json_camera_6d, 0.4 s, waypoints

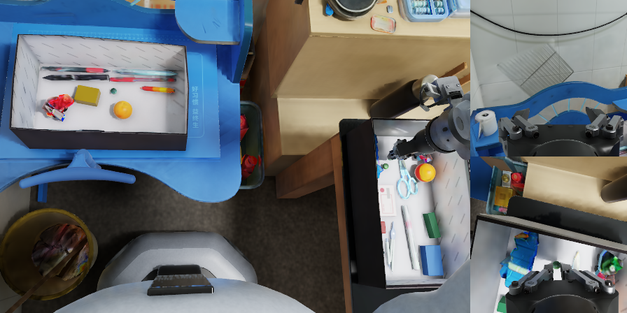R 351 -1 889, -13 21 97, 96 -23 18, 12. L -409 -132 569, 19 -85 48, 96 26 8, 90. Camera 906, 13 -21 -97
{"right": {"position": [0.351, -0.001, 0.889], "rotation": [-0.259, -0.950, 0.175, 0.957, -0.228, 0.181], "gripper": 0.012}, "left": {"position": [-0.409, -0.132, 0.569], "rotation": [0.197, -0.449, -0.871, 0.961, 0.263, 0.081], "gripper": 0.090}}

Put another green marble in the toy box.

{"right": {"position": [0.349, 0.001, 0.899], "rotation": [-0.270, -0.947, 0.173, 0.954, -0.238, 0.185], "gripper": 0.000}, "left": {"position": [-0.409, -0.132, 0.569], "rotation": [0.197, -0.449, -0.871, 0.961, 0.263, 0.081], "gripper": 0.090}}
